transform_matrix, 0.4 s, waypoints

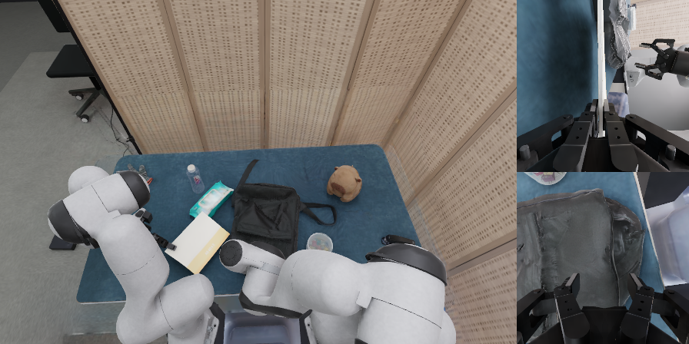R 182 11 106, 19 -21 -96, -95 22 -23, 59. L 260 359 77, -33 -89 -33, -18 -28 94, 6. Camera -115 -6 1145, 57 1 -82, 0 -100 -2
right matrix: -0.258 -0.948 0.186 0.182 -0.954 0.220 -0.206 0.011 0.155 -0.230 -0.961 0.106; gripper: 0.059
left matrix: 0.928 -0.180 -0.327 0.260 -0.367 -0.285 -0.885 0.359 0.067 0.942 -0.330 0.077; gripper: 0.006

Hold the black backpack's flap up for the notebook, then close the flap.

right matrix: -0.340 -0.885 0.317 0.174 -0.918 0.240 -0.315 -0.034 0.203 -0.398 -0.894 0.102; gripper: 0.062
left matrix: 0.925 -0.183 -0.334 0.252 -0.375 -0.282 -0.883 0.360 0.067 0.942 -0.329 0.103; gripper: 0.000
